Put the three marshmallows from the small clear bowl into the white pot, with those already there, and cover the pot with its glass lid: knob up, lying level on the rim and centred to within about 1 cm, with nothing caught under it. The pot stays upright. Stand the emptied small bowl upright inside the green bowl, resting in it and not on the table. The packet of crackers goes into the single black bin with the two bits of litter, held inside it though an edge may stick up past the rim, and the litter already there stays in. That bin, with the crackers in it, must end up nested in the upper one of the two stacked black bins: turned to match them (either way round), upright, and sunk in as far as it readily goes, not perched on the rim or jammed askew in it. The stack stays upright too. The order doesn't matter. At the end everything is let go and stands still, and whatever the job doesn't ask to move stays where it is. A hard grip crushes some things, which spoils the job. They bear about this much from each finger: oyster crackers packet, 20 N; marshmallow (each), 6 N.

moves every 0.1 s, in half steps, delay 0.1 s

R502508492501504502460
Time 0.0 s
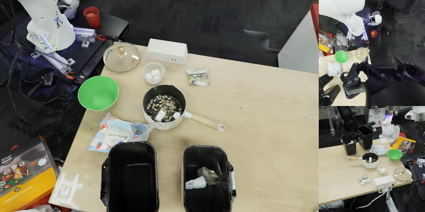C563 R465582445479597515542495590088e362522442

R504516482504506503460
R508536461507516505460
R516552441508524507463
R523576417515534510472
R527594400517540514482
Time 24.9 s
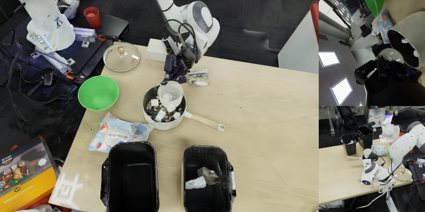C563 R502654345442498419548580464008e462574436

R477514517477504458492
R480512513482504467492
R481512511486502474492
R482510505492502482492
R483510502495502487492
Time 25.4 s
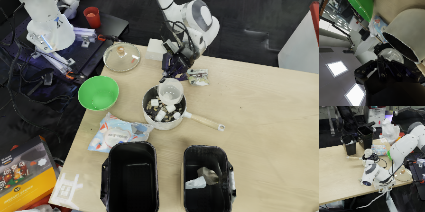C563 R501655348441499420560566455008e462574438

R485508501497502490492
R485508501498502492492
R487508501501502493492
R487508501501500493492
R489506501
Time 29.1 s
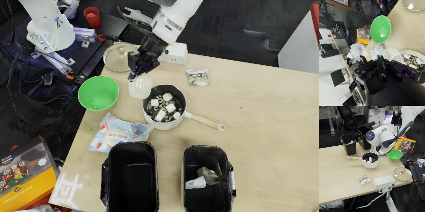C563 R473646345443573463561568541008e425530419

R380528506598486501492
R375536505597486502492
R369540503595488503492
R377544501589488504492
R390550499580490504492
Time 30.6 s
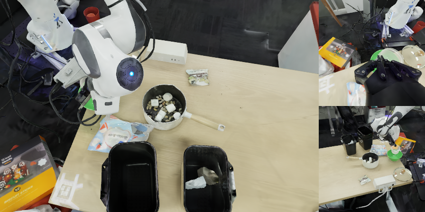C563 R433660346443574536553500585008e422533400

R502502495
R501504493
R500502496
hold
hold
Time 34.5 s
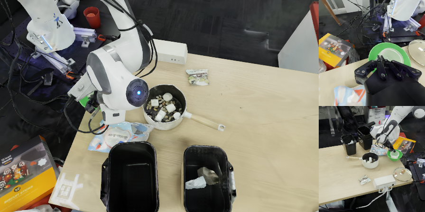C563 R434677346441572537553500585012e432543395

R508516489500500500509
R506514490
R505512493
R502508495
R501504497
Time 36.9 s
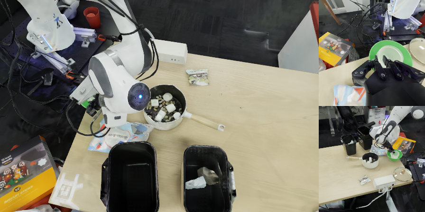C563 R435679345441572537553499585026e432544393

hold
R500490500
R500482500
R501462502
R501444506499500498500
R505426529496498493538
R509414550493494488539
R516416587488490479536
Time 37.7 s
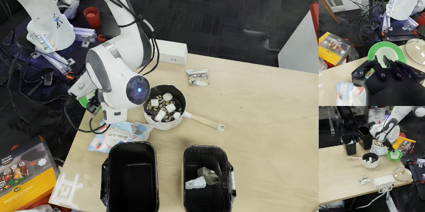C563 R437673346444575536553499585033e428539397

R522422615484486470526
R530438641479484461517
R532450658476482456508
R533466667475482454500
R531480668474482453500
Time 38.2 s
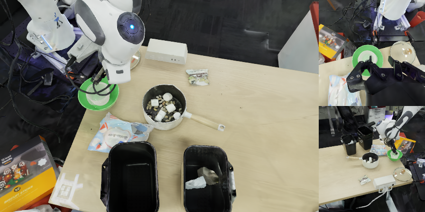C563 R445663367458587525546497589065e410524412

R530498666475484454500
R531512664476484456500
R530518646479486461500
R528520630483488466500
R523516595490492474500
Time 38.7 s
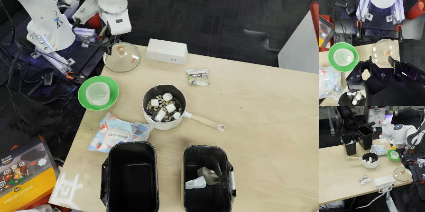C563 R453663395479597508537500593065e388518426

R519512567494496481500
R513506536496498489500
R510502518499500494500
R508500507
R508498502
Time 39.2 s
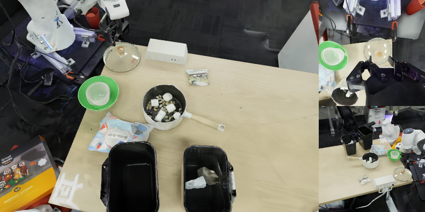C563 R455666408491600502534501594065e381518430

R508498502
R507500501
R507500501
R505500502
R504500500
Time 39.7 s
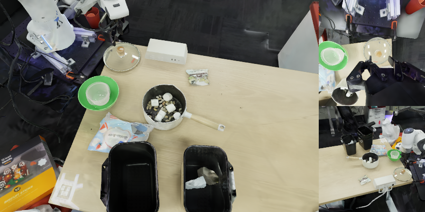C563 R455666409492600502535501594065e380518430

R504500500
R504500498
hold
hold
hold
hold
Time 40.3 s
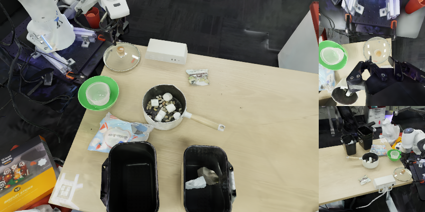C563 R456665409492600502535501594065e380518430

hold
R499512498
R499520498
R500542500
R502562499
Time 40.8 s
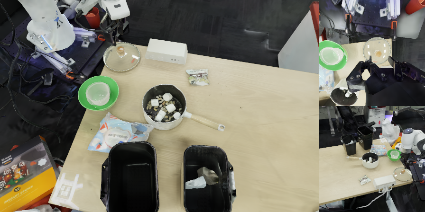C563 R456667409492600502534501594064e383518430

R500576500
R497586499
R496580500
R497570499
R501550497
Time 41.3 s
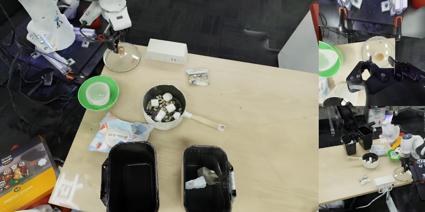C563 R456679409492600503534500594064e398519427

R505534497
R505518497
R505508497
R504502500499500498460
R504500500499500498460
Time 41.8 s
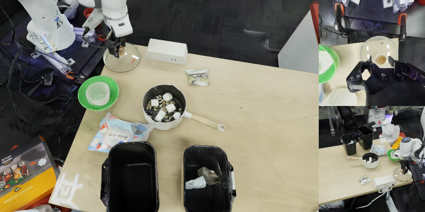C563 R455684409491600503534501594063e407521425

R503498501499500498460
R503498501499500498460
R502498499499500498460
R500498500499500498462
R500498500499500498462
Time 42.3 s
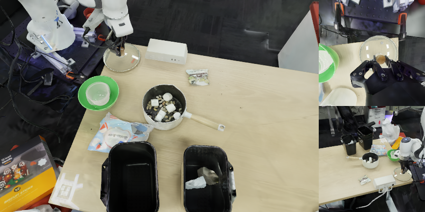C563 R456684409491600503534501594037e407521425

R500498500499500498462
hold
hold
hold
hold
hold
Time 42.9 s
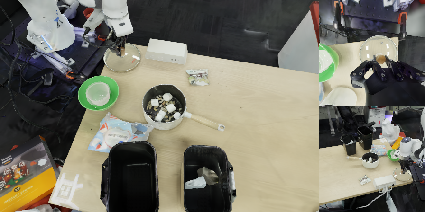C563 R456684409491600502534501594037e407521425

hold
hold
hold
hold
hold
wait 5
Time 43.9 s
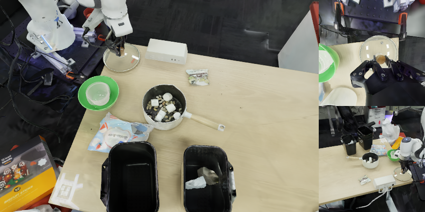C563 R456684409492600502534501594037e407521425

hold
R502490499
R502480499
R502456499
R501432497
R509402484
R519380472
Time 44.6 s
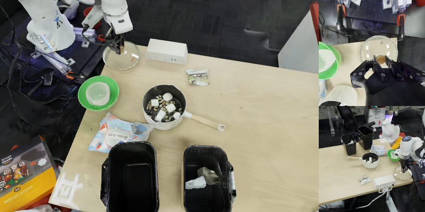C563 R456680409491600502534501594037e401520426

R537374443
R551376419
R570398391
R583424372
R595456357
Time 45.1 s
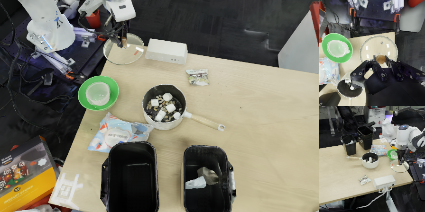C563 R464659398494600501536501593037e385518428

R604482345503494505490
R612504338502494508490
R618518337503494510490
R622526339505496509490
R626526344507496508490
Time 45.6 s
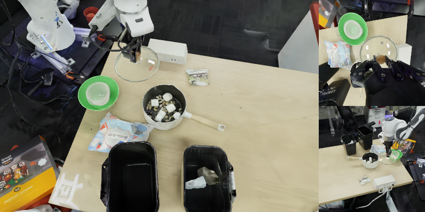C563 R479652371495600499536502593037e398520421

R622528353508494507490
R616528363507494505490
R601530385507494505490
R588530406509494504490
R567528438508494502490
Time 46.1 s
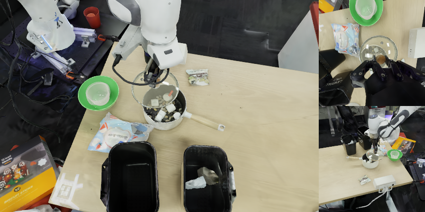C563 R496654347493600499536504593037e419528411

R553524459508494502490
R537518480509494500490
R528514494509496500490
R522510499509496500490
R519510501509496500490
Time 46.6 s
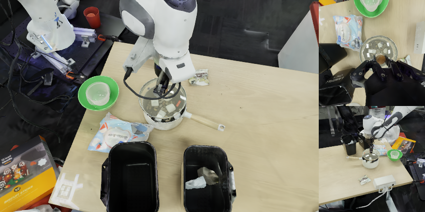C563 R501656340491600499536504593037e426533407

R519510501509496500490
R517510502508496498490
R516510500506496499490
R512510500
R507506501
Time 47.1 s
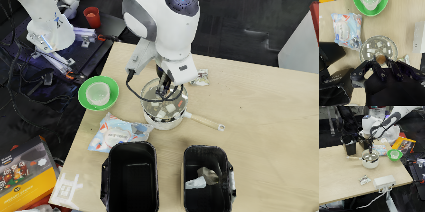C563 R503657340492600502535501594037e428534406

R503502501
hold
R498496501
R498496501
R496496502
R496496502
R496496502
R496496502
R496496502
R496496502
R496496502
R496496502
R496498502
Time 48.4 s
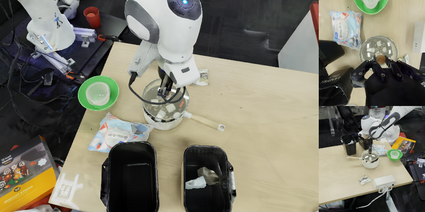C563 R504658339492600502534501594037e429535406

R496500502
R496502502
R496502502
hold
hold
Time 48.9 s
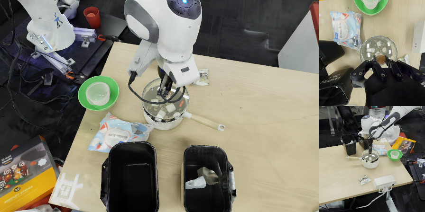C563 R503657340492600503534501594037e428535406

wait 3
R500506500
R500512500
R498524501
R499534498
R503540496
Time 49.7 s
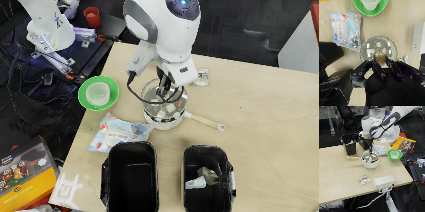C563 R503658340491600503534500594037e428535406

R506544494
R511544494
R512544493
R512538493
R511532492
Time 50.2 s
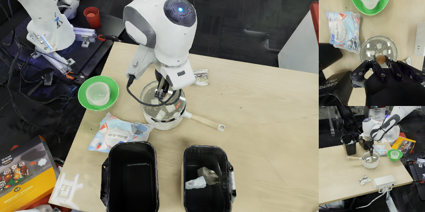C563 R501663341491600503534501594037e429536405

R511524492
R511520492
R512520493
R512520493
R512520493
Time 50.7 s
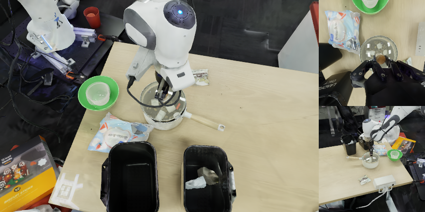C563 R501664341491600502534501594037e430536405

R511520494
R509518495
R507518496
R504516500
R503514501
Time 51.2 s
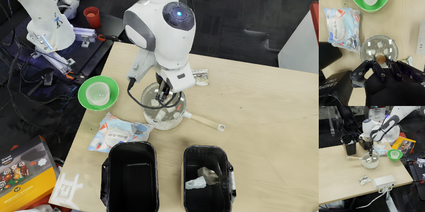C563 R502665340492600502534501594038e430537405

R501514502
R502514504
R500514504
R500514504
R502504504
R501494502
R504494500
R505494497
R505494497
R504496498
R502498499
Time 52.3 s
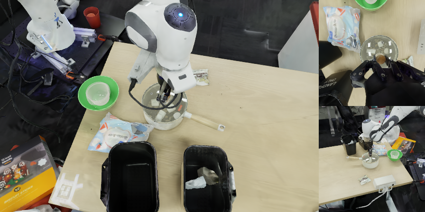C563 R503666339492600502534501594038e431537404

R502502499
R502506499
R502510499
R502510499
R502508499
R502508499
R502506499
R502506499
R502506499
R502506499
R502506499
R502506499
R502506499
R502506499501500502527
R502506499501500502527
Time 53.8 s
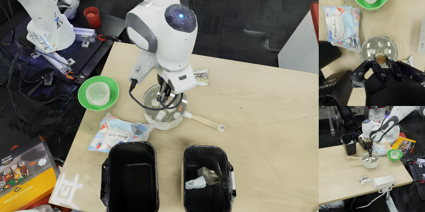C563 R503666339492600502534501594038e431537404

R502506499501500502527
R501502497501500502520
R503494496500500500511
R501488497
R499486498
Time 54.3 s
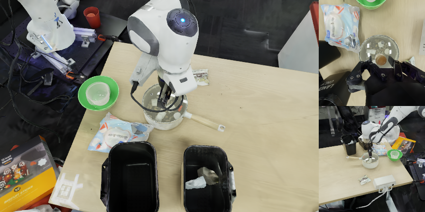C563 R504669339491600502534501594065e433539403

R496490502
R493492504
R492494507
R492494507
R492494507
